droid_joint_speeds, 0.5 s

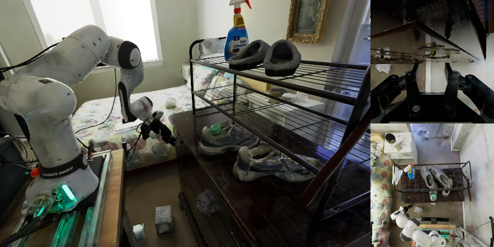R joints 47 62 15 -96 -68 96 89, 399 327 -98, 50 -73 -47, 5 -52 85, 50. Camera 280 -556 444, 20 88 -44, 96 -26 -9

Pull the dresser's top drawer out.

[-0.02, 0.01, -0.01, 0.01, -0.03, 0.03, -0.02, 0.43]
